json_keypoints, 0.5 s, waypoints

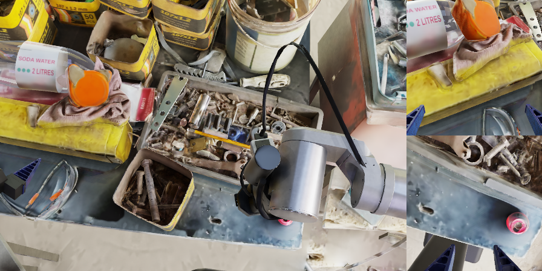R 300 -86 107, 8 9 -99, 27 -96 -6, 41. L 344 406 174, 75 -33 -58, -41 -91 -1, 103. Camera 130 13 949, 34 4 -94, 12 -99 0
{"right": {"points": [291.0, -96.4, 226.1, 292.0, -57.0, 108.7, 308.4, -115.3, 105.0]}, "left": {"points": [254.6, 444.9, 243.4, 319.0, 349.3, 173.3, 369.8, 461.8, 175.1]}}

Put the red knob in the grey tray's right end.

{"right": {"points": [269.4, -158.0, 207.3, 283.6, -119.7, 89.3, 295.4, -187.4, 88.8]}}
